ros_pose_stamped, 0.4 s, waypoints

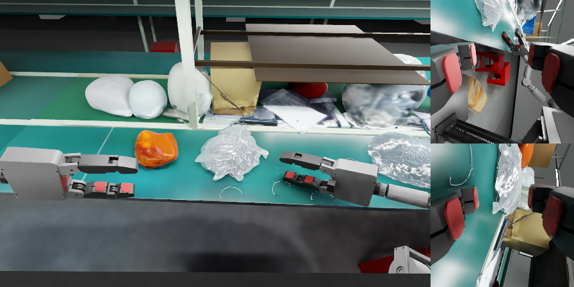R 645 -286 72, 52 80 -30, 9 30 95, 106. L 494 261 208, 19 -93 -33, 1 -33 94, 106. Base. Head 0 46. Camera 137 1 741, 69 0 -72, 1 -100 0
right_pose: {position: {x: 0.6454, y: -0.2857, z: 0.0718}, orientation: {x: 0.194, y: 0.782, z: 0.560, w: 0.193}}
right_gripper: {position: 0.1059}
left_pose: {position: {x: 0.4942, y: 0.2613, z: 0.2080}, orientation: {x: 0.812, y: 0.060, z: 0.076, w: 0.575}}
left_gripper: {position: 0.1060}
base: {forward: 0.0000, left: 0.0000, turn_left: 0.000}
head: {pan: 0.000, tilt: 0.799}

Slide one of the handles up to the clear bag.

right_pose: {position: {x: 0.6421, y: -0.2842, z: 0.0714}, orientation: {x: 0.195, y: 0.781, z: 0.561, w: 0.192}}
left_pose: {position: {x: 0.4941, y: 0.2613, z: 0.2080}, orientation: {x: 0.813, y: 0.060, z: 0.076, w: 0.575}}
